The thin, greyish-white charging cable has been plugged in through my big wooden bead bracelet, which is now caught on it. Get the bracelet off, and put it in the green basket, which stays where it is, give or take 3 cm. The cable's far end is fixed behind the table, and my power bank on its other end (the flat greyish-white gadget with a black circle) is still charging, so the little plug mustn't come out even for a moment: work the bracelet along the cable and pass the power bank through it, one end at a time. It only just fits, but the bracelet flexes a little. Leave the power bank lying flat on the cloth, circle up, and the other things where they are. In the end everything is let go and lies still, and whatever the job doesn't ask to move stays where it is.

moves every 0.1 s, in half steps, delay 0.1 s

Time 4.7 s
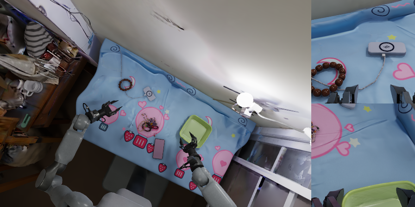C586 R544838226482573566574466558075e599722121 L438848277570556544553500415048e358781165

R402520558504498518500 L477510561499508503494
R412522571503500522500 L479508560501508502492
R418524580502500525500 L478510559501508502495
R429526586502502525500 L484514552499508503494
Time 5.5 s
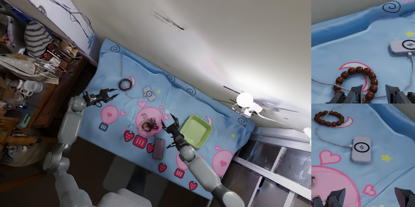C586 R514846257461560570584490554072e587742148 L435852297573558536543501410035e367781188

R434532578502502518500 L519524512
R443544567500500511500 L509512507
R450546564500500506500 L503506503
R460542548 L501504502
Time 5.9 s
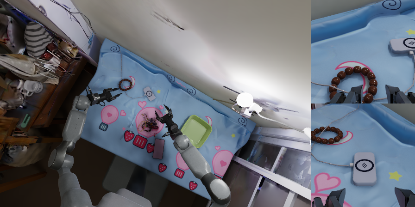C586 R503853273456554572585499553072e575752158 L438856299574558535543500410035e372783190

R468534535
R481518517
R489506506
R494502502
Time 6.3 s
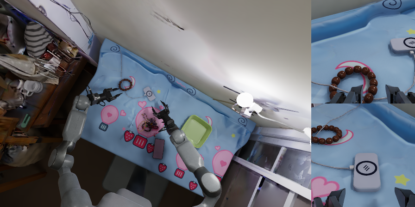C586 R499858279456554572585499553072e568758163 L439857299573558535543500410035e372783190

R496500501
R496500499
R497500499
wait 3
R495504504 L505506502
R492508507 L513512506
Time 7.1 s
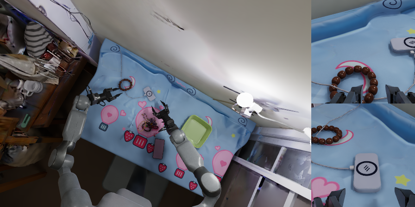C586 R499858279456554572585500553072e567758164 L439857299573558535543501410035e373783191

R486516515 L522520509
R484520520502502499500 L525526512
R482522521 L526528514
R479522520 L525528512
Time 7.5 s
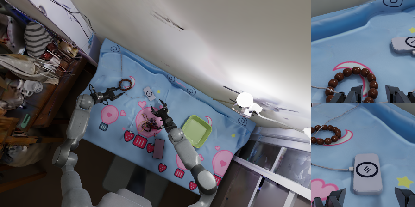C586 R496861282456554572585499552072e563761166 L443861301574558535543501410035e377784194

R484520520 L521526512
R486518522 L516526509
R488518519 L511526507
R487518517 L510524505
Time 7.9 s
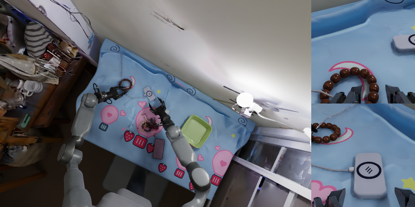C586 R493865286456554572585499552072e556764168 L448866304574558535543501410035e383785197

R493510509500502500495e482518498 L505514502
R497504503500502500495e495512493 L501504502
hold
R506502500
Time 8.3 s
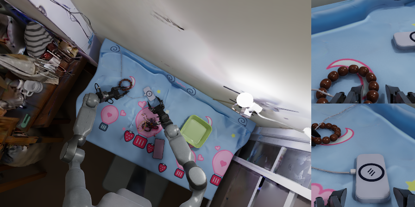C586 R491867288456553573586500552068e553767168 L449869304573558535543500410035e386786199

R506502500
R506502500
R504502501
hold
hold
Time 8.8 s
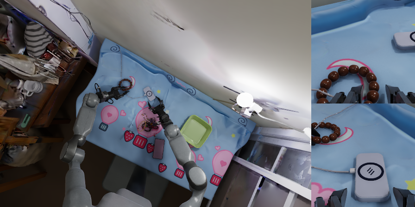C586 R491867288457553573586499551068e553768168 L449869304573558535543500410035e386786199

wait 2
Re502520482
Re501544461
Re498548458
R504502499
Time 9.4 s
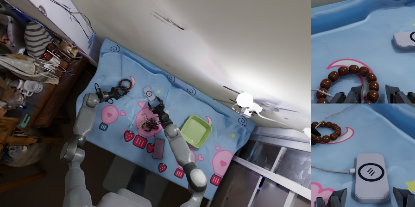C586 R491867288457553573585498552068e553771165 L449869304573558535543500410035e386786199

R506504498
R507506495
R507506495
R503506497
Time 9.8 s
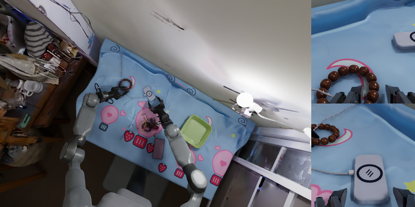C586 R492866288457553573586499551068e553773163 L449869304573558535543500410035e386786199

R499504498
hold
hold
hold
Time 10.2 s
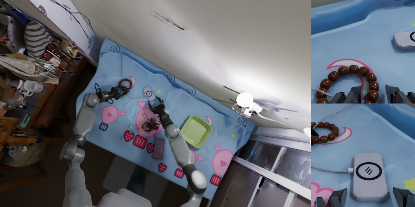C586 R492867288457553573586499551068e553774162 L449869304573558535543500410035e386786199

hold
R498502501500502500500 L501504502
R499502503498506501500 L503506501
R497504503498510501500 L504506501499500498500
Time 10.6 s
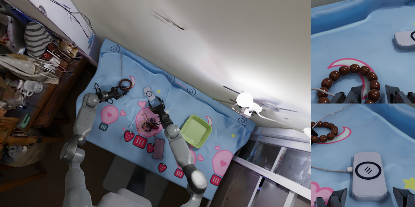C586 R493868288458554573587499550068e552775162 L449869304573558536543501410035e386786199

R493502505500510500500 L506508500
R492502501500504500460 L504506501499500498465
R493498498500500500460 L502502499500500500465
R498498501500500500460 L502500499500500500477
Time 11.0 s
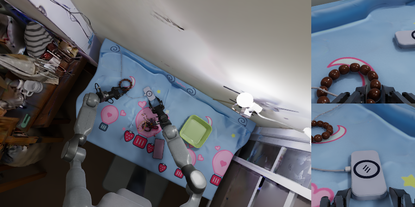C586 R492868288462554575589499546054e552776161 L449870305574557536543500410018e388786200

R498498501500500500460 L502500499500500500488
R501498502500502500460 L502500499500500500488
R501498502500502500460 L502500499500500500488
hold
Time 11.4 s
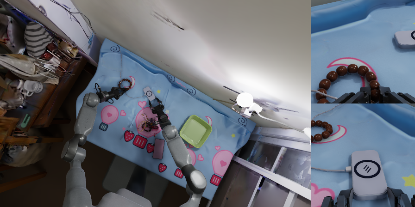C586 R492868288462555575589499546050e552776161 L449870305574557536543500410013e388786200

hold
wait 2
R500496500 L502496499497498497490
R501492497 L503492501492496496490
R503486497 L505484502487494494490
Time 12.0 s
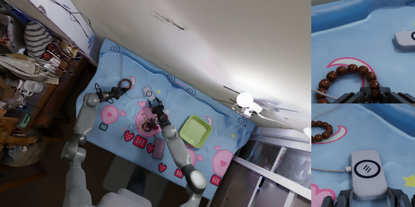C586 R491868288462555575589499546050e552775161 L449870304574557535544498410013e388786200

R507480495 L508476504485492493490
R507478495 L509472507484492491490
R507478495 L509470507486492490490
R506484498 L503476508489492493490
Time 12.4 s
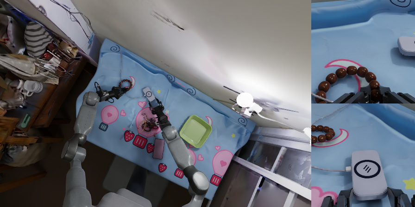C586 R492865286462555575589499546050e555774160 L451866304575558532549485414013e388785200

R506486498 L501484504492494494490
R504492501 L501490502495498498490
R504496501 L499494503
R505498502 L499496504
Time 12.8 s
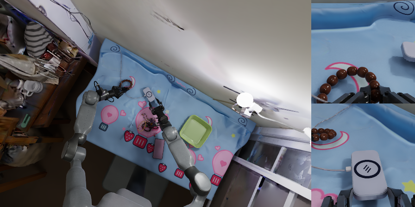C586 R492863286462555575589499546050e557774159 L452864304576557532551479416013e388785201

R503498501 L497496503
hold
hold
hold
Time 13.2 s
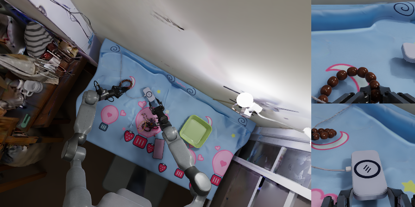C586 R492863286462555575589499546050e557773159 L452864305576557532551479416013e388785201

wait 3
R502494495500496500490 L504494501492494496490
R503488490500492500490 L511490500485490493490
R507482483500490500490 L517482500478488486490
R507480478500488500490 L523478498473486484490
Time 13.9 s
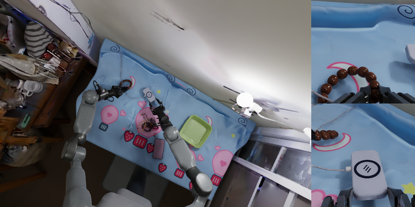C586 R492861285459554574588500548050e559772159 L452862305576557531554471421013e388785201

R509478476502486499490 L522476503469482485490
R512476475502486499490 L522476501467482484490
R510474475500488500490 L524472502469482483490
R510474475499488498490 L522474503469482483490
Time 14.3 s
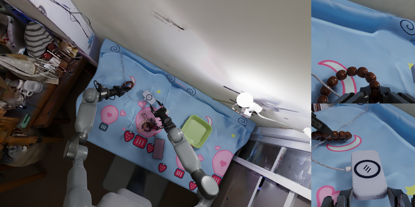C586 R493856280453554570583500556050e566768156 L456858304579555527558448438013e391785202

R508474474499486498490 L524476502469482483490
R508474474500486500490 L525474504469482483490
R510476475500486500490 L522476497471484483490
R510476475502486499490 L516484486472488486490
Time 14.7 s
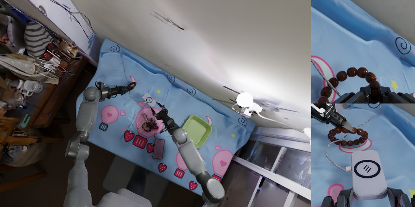C586 R494850275446554565577500564050e571764154 L462852305583550526556428460013e391784204

R508480480501488497490 L515494469473490490490e433448519
R507486483499492498490 L522494459475492488490e445464506
R502492489 L526494448480496486490
R501498491500496500490 L527492450487498486490
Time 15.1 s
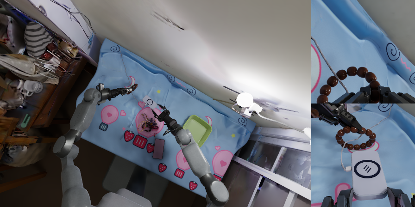C586 R496846272442554561572499569050e575760153 L465848301586545525550416478013e380776206

R499502492 L531486455488496485490
R501502496 L533480461491494486490
R501504497 L538472470492494488490e473496484
R501504496 L541466477493492492490e474488492
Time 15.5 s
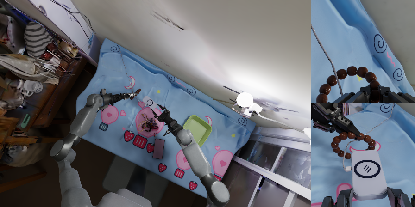C586 R496845272441554561572499570050e575760153 L471845293589538526542410488013e375778201

R499504496 L538472480496494495490
R499504496 L540474480496498495490
L521486488e492492503
L509490497e494490506
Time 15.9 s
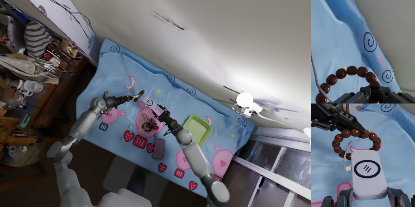C586 R496846271441554561571499570050e575760153 L477840290589536528539408493013e372776199

hold
hold
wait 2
L509498497
L516498492
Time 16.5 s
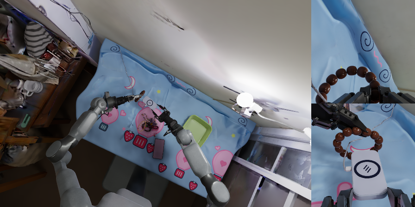C586 R496846271441554560571499570050e575760153 L478839290589536528539408493013e371775200

L526498484
L534500477e496492508
L538500470499500496490e494488508
L535502467
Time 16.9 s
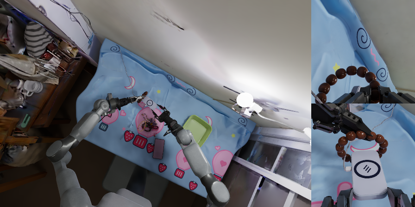C586 R496846271441554560571499570050e575760153 L483839287589535529538408493013e371775200

L535502467
L537500466
L540500463497502497490
L539500461
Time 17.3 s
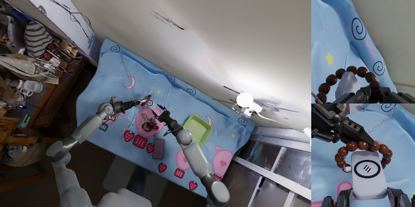C586 R496846271441554560571499570050e575760153 L489839281589535529538408493013e371775200

R504506501500502500490 L536508470e506502504
R509514501500504500490 L536514475e513502508
R518530502500510500490 L533528486497504499490
R522540503500512500490 L531538498
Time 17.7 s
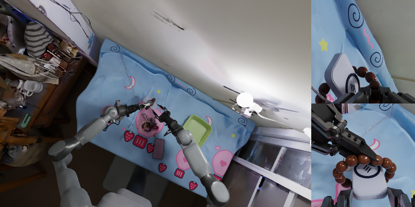C586 R497848271443554562573499569050e575761152 L497841276590534527537407494013e373777200

R520546502498512501490 L525548506497502499490
R518546504498514501490 L523548507497502499490
R512538509497512499490 L514544510
R503534509495508498490 L505536513498502501490
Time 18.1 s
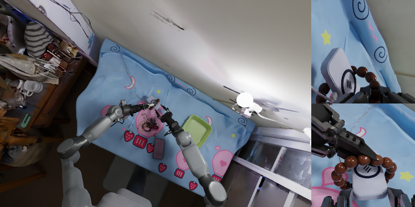C586 R502857272449555566579499562050e573765151 L503849276591532525535406495013e382781202

R491522516492504494490 L493528517e524496521
R482516521491502493490 L486524522e518492521
R477506525493500492490 L483522519
R480506526490500491490 L483522517
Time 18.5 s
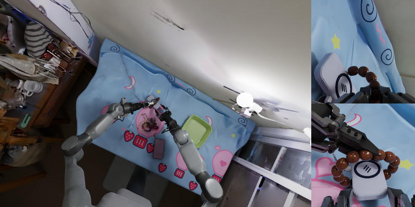C586 R501863274453561564580499560050e569766154 L502853280592532524534406495013e387781205

R483504523493500492490 L486518513
R484500520496500495490 L488516513
R491502512497500497514 L493512505
R496500508499500498511 L497508499
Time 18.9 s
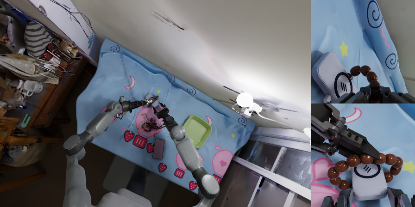C586 R498864277456566561580498560051e565766159 L499856282592532524534406495013e389781207

R499498503500500500509 L499506498e500494506
R501498504 L499504498e500494506
R501498504 L497504499
R501498504 L496504499
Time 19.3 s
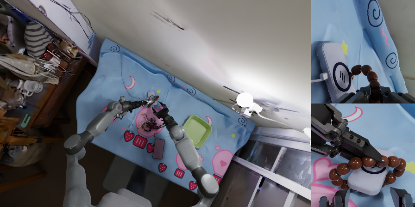C586 R498864277456566560580498560060e565766160 L500856282592532524534406495013e389780208

R499496503 L499504498
R499496503
hold
hold
hold
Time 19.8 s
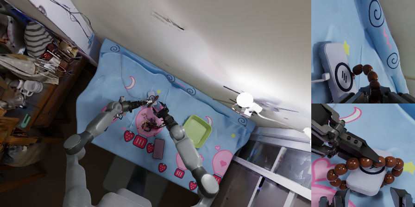C586 R498864278456566561580498560060e565765160 L499856282591533524535406495013e389780207

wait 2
R507490491
R514480480
R532466463 L501500497
R542458451 L503500497
R548456430503506501500 L514500485503502501490
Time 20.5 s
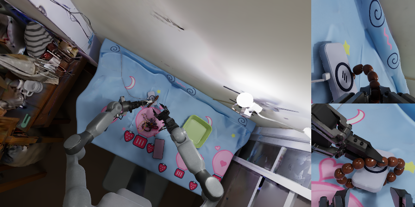C586 R500859272456566560580499560060e571763155 L500856282591533524535406495013e389780207

R550460413504510501500 L520500474506504504490
R550468394503512503500 L530500460506506506490e485492501
R546472384503514503500 L534500457506504506490e487492500
R547474380503514503500 L537498455506506506490
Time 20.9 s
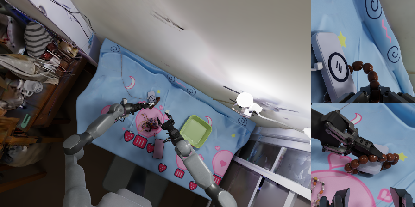C586 R508850256459563566584497554060e584758139 L504857277590535524538408490013e388780207

R545474380501512504500 L537494455506506506490
R548476382501514504500 L535494456506506506490
R548474382503514503500 L537492455506506504490
R546476378503514503500 L534480458505504502490
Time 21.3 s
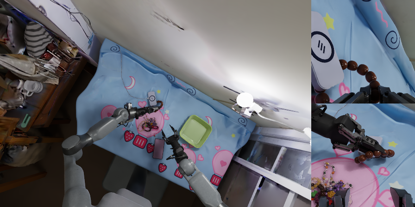C586 R516843234464560572589498546060e593752118 L510857270589539523543411485013e386779207

R547476380503514501500 L533470461
R547478380501514502500 L532452465
R547476380501514504500 L532440472
R548476382501514502500 L534428482
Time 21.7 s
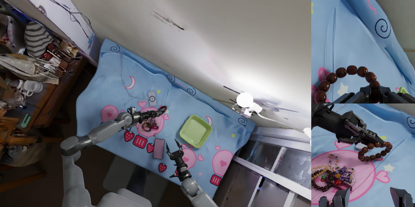C586 R524836212469556577593498538060e597742097 L516851262588541522545412483013e384779206

R548478382501514502500 L535424486e492500494
R538482402501512502500 L529436492e495504493
R532492421498510501500 L519454493
R519498457 L509482495
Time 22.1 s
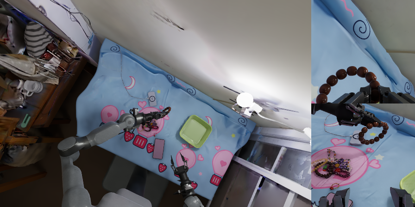C586 R531831193475553581595499530060e596730081 L522839260589540522544412483013e382778205

R510504482 L504490499
R502502495 L501496502
L500496500
L500496500
L501496502
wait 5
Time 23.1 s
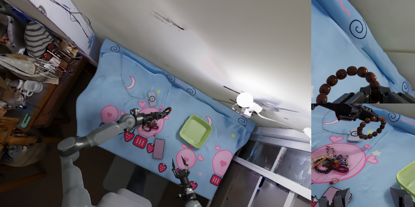C586 R533831189476554581596500528060e595728078 L522838260589540522544412483013e382778206

L516496486511510507490
L531494472519516512490
L549486459524522515490
L558486452529526515490
L559486452531528517490
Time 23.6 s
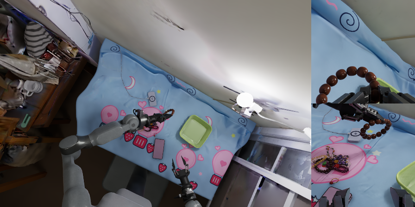C586 R533831189476554581596500528060e595728078 L528837255587545518549420465013e385777209

L555488451529528517490
L557488450529528517490e545500520
L556490453531526517490e549498519
L558494452529526515490
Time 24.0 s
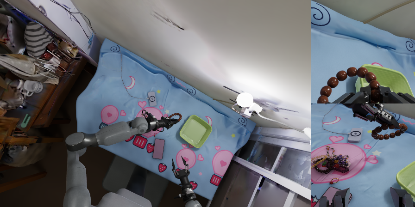C586 R533831189476554581596500528060e595728078 L539836245584554512549438439013e394776214

L556498453529528517490
L556506455532526519490
L554512456532526519490
L554518454529526517490
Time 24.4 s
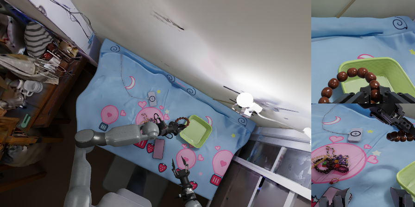C586 R533831189476554581596500528060e595728078 L550836236578562509541460418013e406774219

L551520459530526519490
L551524459530526519490e584462528
L554524460532526519490e590456526
L548536468529522517490
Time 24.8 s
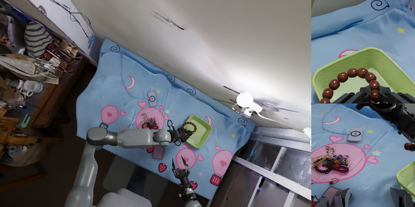C586 R533831189476554581596500528060e595728078 L561840226571570509528483405013e422770222

L545548472524520515490
L532564489516512509490
L524572502508504506490e553496488
L514574510e542502485
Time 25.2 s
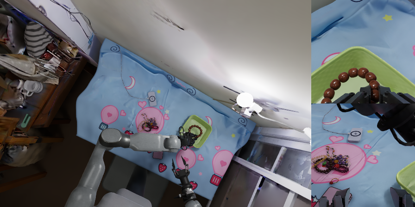C586 R533831189476554581596500528060e595728078 L571849220567574510517499401013e437767222

L510568509
L506556511
L500552506
L499538504
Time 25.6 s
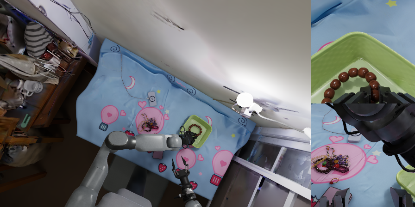C586 R533831189476554581596500528060e595728078 L573862221566574511517500401013e443769218

L497530503
L499516503502500499520
L499506503502500499520
L500502500500502500517
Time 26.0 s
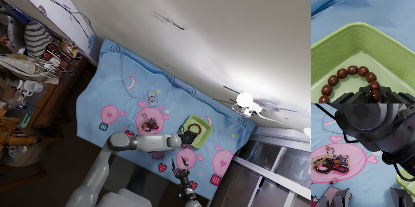C586 R533831189476554581596500528060e595728078 L573866222566574512517500401021e445771216

L500502500500502500505
hold
hold
hold
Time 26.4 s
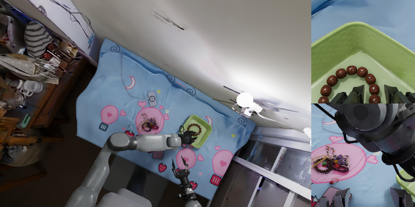C586 R533831189476554581596500528060e595728078 L573867222566574511516500401031e444771217

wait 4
L497490499
L493478498
L483460495
L479446495
L467428490
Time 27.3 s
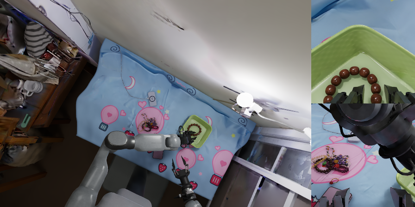C586 R533831189476554581596500528060e595728078 L570862222566575512516501401031e441769219

L457414485
L447406482
L446402479
L457418479e452452534
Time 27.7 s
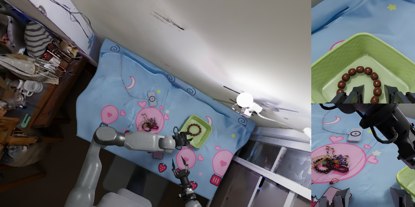C586 R533831189476554581596500528060e595728078 L560846221565575512517501401031e429764226

L469436483e471448531
L482466491
L494490494
L497502497
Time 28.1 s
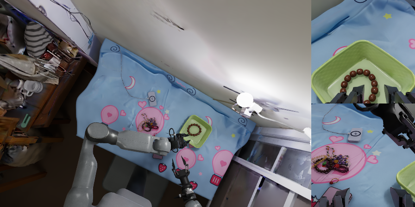C586 R533831189476554581596500528060e595728078 L555835219566574511516501401031e422756231

L497502497
hold
hold
hold
